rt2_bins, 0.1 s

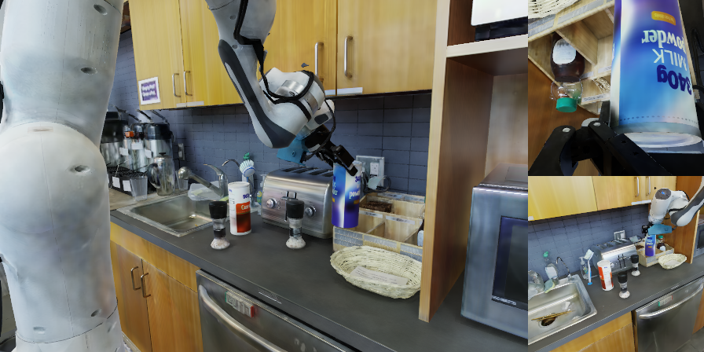R 693 -25 260, 62 -33 -72, 48 88 1, 75. Camera -102 -438 418, 73 66 -19, 67 -74 -3

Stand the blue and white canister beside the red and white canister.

0 115 145 129 127 128 134 149
